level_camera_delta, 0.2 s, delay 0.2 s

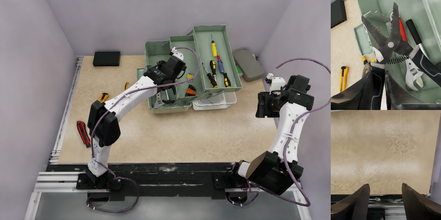R 421 756 401, -1 88 48, 100 0 1, 46. L -33 751 594, -15 58 80, 87 46 -17, 19. Camera 972, 0 88 48, 100 0 0

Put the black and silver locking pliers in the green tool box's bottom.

R500500500500500500501 L496571508499502500481
